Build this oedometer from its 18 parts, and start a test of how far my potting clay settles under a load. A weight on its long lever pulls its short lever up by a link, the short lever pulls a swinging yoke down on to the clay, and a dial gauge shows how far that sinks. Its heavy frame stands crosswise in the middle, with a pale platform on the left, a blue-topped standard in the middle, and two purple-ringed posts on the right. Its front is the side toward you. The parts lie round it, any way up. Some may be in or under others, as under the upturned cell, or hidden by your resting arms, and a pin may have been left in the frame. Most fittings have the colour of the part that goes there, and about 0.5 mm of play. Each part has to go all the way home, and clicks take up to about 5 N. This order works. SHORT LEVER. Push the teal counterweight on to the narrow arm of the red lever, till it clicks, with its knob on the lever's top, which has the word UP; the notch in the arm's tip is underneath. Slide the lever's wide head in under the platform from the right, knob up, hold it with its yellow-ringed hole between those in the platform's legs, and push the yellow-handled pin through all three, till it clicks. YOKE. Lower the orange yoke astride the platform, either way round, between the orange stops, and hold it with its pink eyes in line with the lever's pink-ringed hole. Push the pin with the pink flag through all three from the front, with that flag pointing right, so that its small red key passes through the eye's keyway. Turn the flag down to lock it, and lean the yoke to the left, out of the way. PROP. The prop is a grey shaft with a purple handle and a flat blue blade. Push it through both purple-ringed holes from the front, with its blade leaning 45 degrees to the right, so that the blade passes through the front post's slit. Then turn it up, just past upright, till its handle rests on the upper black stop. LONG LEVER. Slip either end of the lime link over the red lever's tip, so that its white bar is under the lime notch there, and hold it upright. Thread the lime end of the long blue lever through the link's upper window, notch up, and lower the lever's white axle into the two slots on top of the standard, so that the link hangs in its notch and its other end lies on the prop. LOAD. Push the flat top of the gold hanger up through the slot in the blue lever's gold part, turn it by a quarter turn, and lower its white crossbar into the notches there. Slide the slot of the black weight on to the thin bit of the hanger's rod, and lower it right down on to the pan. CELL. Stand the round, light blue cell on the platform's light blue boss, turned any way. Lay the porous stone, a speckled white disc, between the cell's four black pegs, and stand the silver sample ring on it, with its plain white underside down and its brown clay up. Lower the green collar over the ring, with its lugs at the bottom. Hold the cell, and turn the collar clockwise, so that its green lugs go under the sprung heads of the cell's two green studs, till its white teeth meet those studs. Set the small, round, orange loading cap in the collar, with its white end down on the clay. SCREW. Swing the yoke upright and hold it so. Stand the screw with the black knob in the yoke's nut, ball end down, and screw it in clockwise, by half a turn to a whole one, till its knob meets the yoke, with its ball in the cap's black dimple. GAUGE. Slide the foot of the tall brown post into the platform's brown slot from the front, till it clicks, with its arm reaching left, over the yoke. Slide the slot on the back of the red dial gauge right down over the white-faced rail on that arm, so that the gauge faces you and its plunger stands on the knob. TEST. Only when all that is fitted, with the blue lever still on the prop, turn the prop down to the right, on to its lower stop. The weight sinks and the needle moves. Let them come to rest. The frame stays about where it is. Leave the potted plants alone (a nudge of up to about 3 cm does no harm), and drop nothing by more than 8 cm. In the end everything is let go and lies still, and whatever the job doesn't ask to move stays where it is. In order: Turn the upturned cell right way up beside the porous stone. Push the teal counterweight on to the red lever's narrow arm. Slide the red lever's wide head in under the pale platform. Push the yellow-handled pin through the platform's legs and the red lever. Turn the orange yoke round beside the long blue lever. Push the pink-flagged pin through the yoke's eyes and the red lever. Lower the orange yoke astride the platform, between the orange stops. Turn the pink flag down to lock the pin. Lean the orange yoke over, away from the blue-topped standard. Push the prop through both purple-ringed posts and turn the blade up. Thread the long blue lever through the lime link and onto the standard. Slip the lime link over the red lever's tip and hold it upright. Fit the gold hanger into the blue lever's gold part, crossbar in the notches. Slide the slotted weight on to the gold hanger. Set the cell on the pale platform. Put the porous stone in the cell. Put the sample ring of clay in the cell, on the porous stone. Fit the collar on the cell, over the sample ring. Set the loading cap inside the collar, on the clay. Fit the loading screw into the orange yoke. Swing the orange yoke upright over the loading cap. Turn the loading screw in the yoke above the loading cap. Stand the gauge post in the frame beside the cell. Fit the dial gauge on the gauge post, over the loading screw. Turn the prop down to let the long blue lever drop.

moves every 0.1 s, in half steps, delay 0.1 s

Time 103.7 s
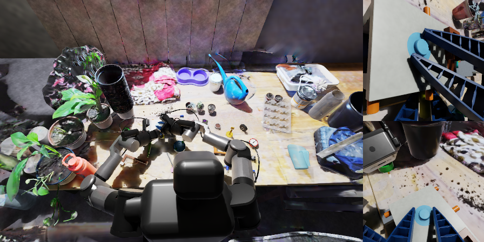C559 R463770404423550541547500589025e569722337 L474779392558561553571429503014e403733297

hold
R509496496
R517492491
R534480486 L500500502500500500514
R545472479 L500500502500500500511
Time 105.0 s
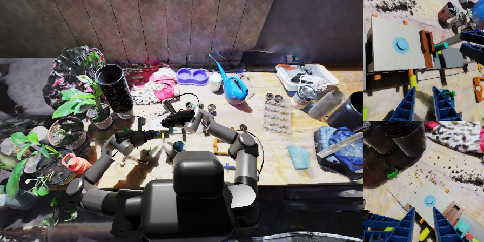C559 R474747399436568536568527568025e575708341 L467761384555561556579439488024e393720290

R587446496466540494500 L410448474529524537500
R594460491467540496500 L396470477527526538500
R602478491469544496500 L390484478525526538500
R604486491471544495500 L390486480525526538500
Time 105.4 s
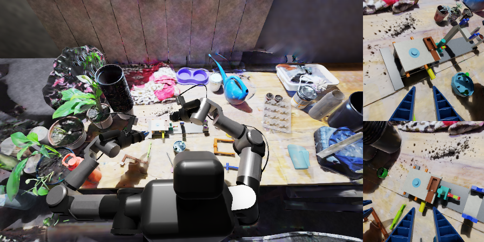C559 R492739396450580533585539535025e580699342 L450750379551562560586469459024e386705280

R602490489471544495500 L395484481523526536500
R604490489473548495500 L397484480521526535500
R604492489474548493500 L441492489512514518500e504516477
R604494489476548492500 L481500497
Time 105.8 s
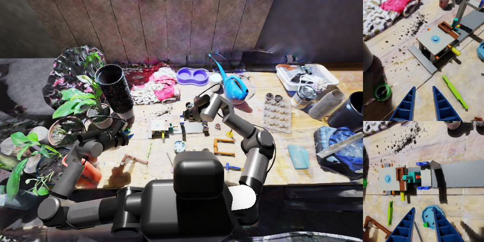C559 R513738392465590528593537495025e588695340 L430746376546564561580499440024e385701270

R602492489479552494500
R601492487480552493500
R601496487482550491500
R601498487484552491500
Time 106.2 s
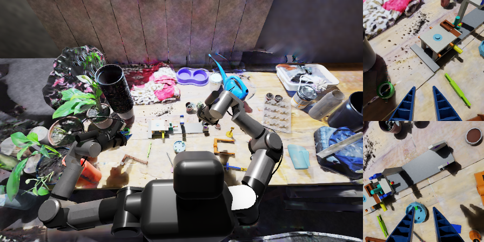C559 R535738389481596522585527456025e595692336 L429746375546564561580500440024e385702269

R597506488486554490500e536470477
R595516488486554490500e536468475
R584536493488554488500
R570552493490554488500
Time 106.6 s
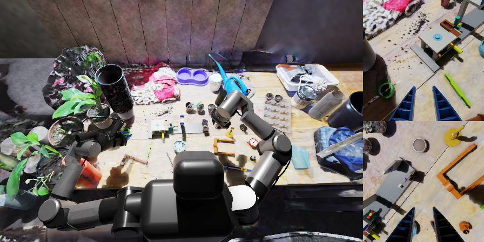C559 R554742386496599515562514423025e601688333 L428746375546564561580500440024e385703269

R548574493492552487500
R534588496491554485500
R511596496491552485500e471520520
R504598497493552485500e464520523
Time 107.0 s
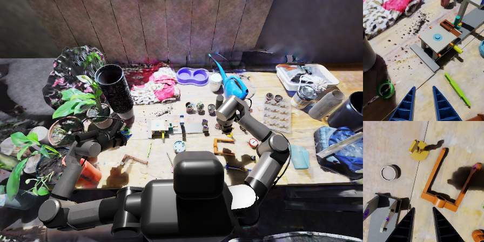C559 R564758384511599507527504404025e600693333 L428746375546564561580500440024e385703269

R502592502497552484500
R498594502497552484500
R498558500499528492500
R498516500500506498500
